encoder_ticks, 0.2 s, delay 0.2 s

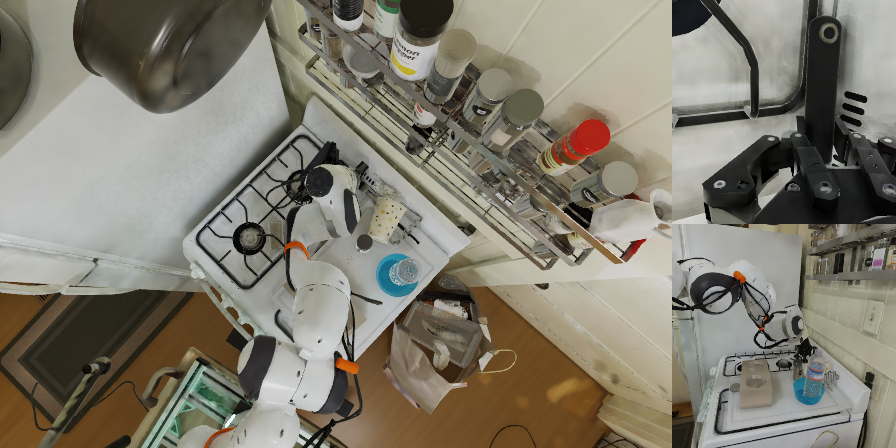R joints -10 48 25 -86 -49 143 143, 778 116 56, 35 -13 -93, 91 -18 37, 27. Camera 453 -11 1422, 13 8 -99, 52 -85 0
1935,2599,2338,1067,1487,3670,3675,27

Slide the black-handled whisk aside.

1905,2563,2346,1021,1498,3676,3656,0
